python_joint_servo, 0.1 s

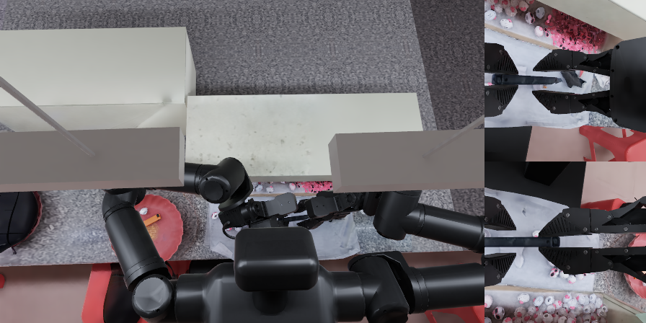R joints 35 -91 -31 -160 -48 48 44, 207 -133 186, -9 46 -88, 98 17 -1, 31. L joints 102 150 104 -134 136 64 59, 198 -74 214, 8 -46 -88, -98 -18 0, 14. Camera 50 54 1283, 30 -1 -95, -4 -100 0
right.servo_j([0.615, -1.591, -0.542, -2.794, -0.837, 0.836, 0.775])
right.gripper.move(0.031)
left.servo_j([1.774, 2.614, 1.810, -2.340, 2.366, 1.122, 1.038])
left.gripper.move(0.014)

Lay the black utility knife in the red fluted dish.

right.servo_j([0.688, -1.263, -0.658, -2.851, -0.464, 0.906, 1.186])
right.gripper.move(0.034)
left.servo_j([1.801, 2.567, 1.831, -2.373, 2.334, 1.139, 1.007])
left.gripper.move(0.000)
